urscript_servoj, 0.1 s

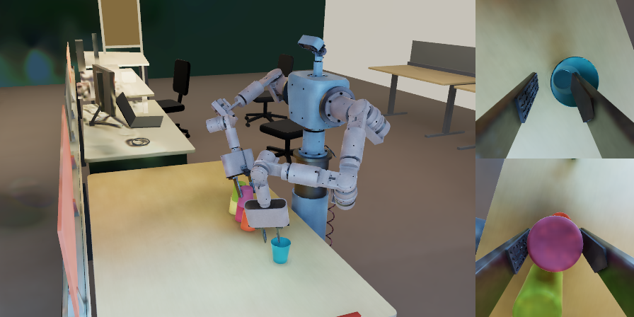R joints -30 101 31 -62 64 86 -45, 364 83 150, -12 41 -90, 96 26 0, 63. L joints -130 -52 144 -93 -74 95 75, 381 388 95, -28 -23 -93, -86 50 13, 44. Camera 992 1674 932, -33 -88 -34, -94 35 0
servoj([-0.5174, 1.7549, 0.5328, -1.0893, 1.1223, 1.4987, -0.7767]) # right
rq_move(60) # right
servoj([-2.2747, -0.9127, 2.5063, -1.6230, -1.2910, 1.6585, 1.3144]) # left
rq_move(119) # left

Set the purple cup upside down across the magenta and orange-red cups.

servoj([-0.5195, 1.7559, 0.5306, -1.0877, 1.1190, 1.4963, -0.7754]) # right
rq_move(116) # right
servoj([-2.2650, -0.9151, 2.5060, -1.6121, -1.2854, 1.6479, 1.3251]) # left
rq_move(117) # left
